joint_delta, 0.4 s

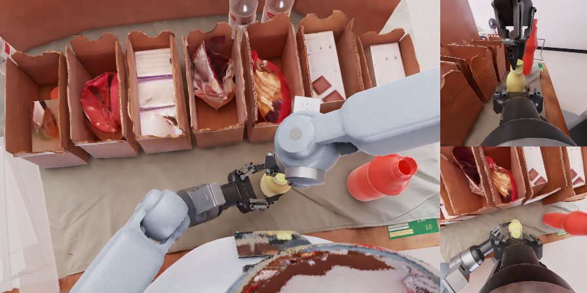R joints -159 -59 83 118 160 15 57, 241 -86 183, -3 0 -100, -18 -98 0, 35. L joints 78 -68 2 -92 11 2 34, 241 -83 92, 26 -80 -54, -95 -31 0, 62. Camera 111 47 1170, 19 -1 -98, -4 -100 0

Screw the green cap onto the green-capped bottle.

R495503505501512528500485 L500500500500500500500483
